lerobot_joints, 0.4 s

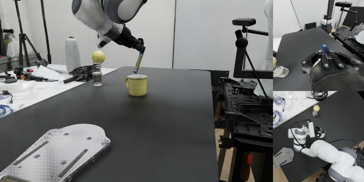R joints 15 41 10 -86 -44 75 -32, 545 34 209, -34 -82 -45, -92 39 -2, 16. Camera 255 865 283, 34 -90 -29, -94 -35 0
{"j1.pos": 15.4, "j2.pos": 40.9, "j3.pos": 9.8, "j4.pos": -86.0, "j5.pos": -43.7, "j6.pos": 74.9, "j7.pos": -31.6, "grip.pos": 18}

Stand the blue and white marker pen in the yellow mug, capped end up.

{"j1.pos": 16.7, "j2.pos": 42.2, "j3.pos": 8.4, "j4.pos": -85.3, "j5.pos": -47.7, "j6.pos": 72.1, "j7.pos": -34.6, "grip.pos": 0}
